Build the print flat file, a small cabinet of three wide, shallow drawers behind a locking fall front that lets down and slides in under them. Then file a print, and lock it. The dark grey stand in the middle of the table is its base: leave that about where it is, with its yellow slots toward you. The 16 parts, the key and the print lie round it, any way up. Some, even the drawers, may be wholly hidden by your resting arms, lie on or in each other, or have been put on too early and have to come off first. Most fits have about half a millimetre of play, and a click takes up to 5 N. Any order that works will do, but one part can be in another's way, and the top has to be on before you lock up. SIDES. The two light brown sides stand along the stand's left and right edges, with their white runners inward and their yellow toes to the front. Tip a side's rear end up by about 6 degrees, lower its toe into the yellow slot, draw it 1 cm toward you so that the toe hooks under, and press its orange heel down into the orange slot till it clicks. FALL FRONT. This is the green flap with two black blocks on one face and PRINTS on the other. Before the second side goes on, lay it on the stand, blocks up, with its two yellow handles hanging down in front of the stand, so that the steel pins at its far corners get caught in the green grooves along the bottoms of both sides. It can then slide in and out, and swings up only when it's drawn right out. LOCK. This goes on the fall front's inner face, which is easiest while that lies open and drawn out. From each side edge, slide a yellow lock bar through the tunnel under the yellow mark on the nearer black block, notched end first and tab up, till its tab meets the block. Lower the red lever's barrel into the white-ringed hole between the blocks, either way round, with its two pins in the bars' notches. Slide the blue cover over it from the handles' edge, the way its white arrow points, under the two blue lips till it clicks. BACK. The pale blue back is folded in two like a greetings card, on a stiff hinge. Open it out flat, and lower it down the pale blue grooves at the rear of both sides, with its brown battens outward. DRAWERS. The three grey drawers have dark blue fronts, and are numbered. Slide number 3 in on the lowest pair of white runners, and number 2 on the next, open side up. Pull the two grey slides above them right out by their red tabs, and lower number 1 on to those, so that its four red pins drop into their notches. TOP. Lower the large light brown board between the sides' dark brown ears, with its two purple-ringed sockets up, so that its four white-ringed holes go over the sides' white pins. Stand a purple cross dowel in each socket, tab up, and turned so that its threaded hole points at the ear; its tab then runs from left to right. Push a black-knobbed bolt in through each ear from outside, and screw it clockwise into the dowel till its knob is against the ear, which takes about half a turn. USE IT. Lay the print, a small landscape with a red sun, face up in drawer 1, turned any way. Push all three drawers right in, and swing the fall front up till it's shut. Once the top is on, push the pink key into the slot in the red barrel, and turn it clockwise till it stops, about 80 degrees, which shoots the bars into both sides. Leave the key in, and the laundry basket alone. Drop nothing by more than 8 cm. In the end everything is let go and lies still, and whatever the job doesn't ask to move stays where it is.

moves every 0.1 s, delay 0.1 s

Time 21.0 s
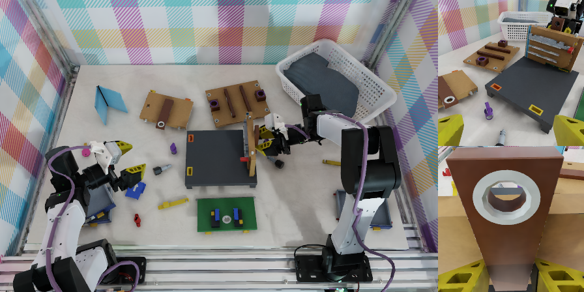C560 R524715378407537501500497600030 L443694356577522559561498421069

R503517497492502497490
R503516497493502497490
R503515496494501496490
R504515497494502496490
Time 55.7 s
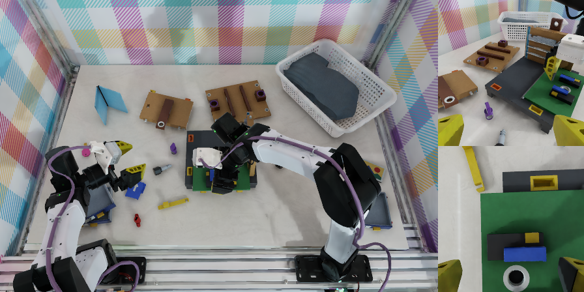C560 R493722353453588499499501600073 L443694356577522559561498421069

R495499503
R497500502
hold
hold
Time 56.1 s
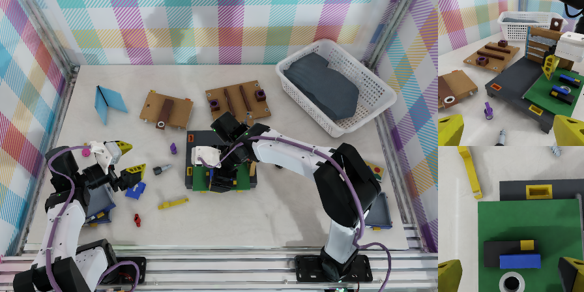C560 R492722354451587501499499600073 L443694356577522559561498421069

hold
R500502499
R501502500
R501502500
R501502500
R501503499
R501503499
R507487500499503503495 L501507517493495502486
R514471500499505507495 L503513534486490504486
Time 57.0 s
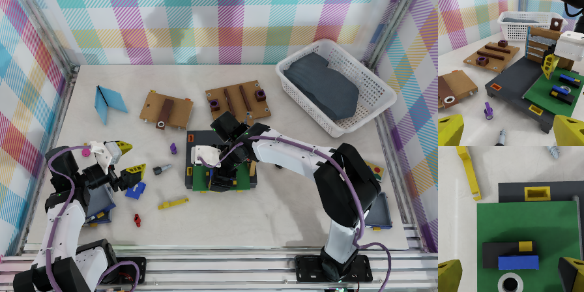C560 R492721354451587501499499600072 L443695356577522560562498421063

R526449499499510513500 L505522557479483509492
R537433497499513517500 L503528574475476514500
R553441492498517521500 L500531583476469519500
R563457489497519523500 L496531585478465522500
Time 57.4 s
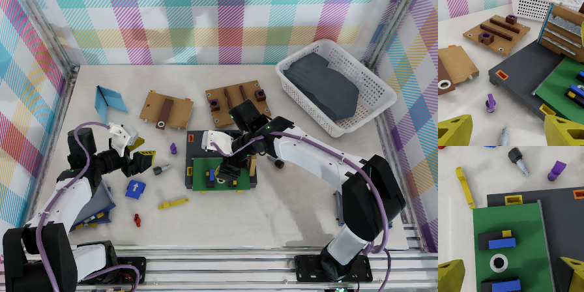C560 R501701358436576514513493599069 L449704374567546558571484431055

R571483489498521526500 L493534584481463524500
R570492494502521529500 L490540581482462525500
R568496498507520532500 L489540572486463525500
R565492502511519534500 L488538564489465525500
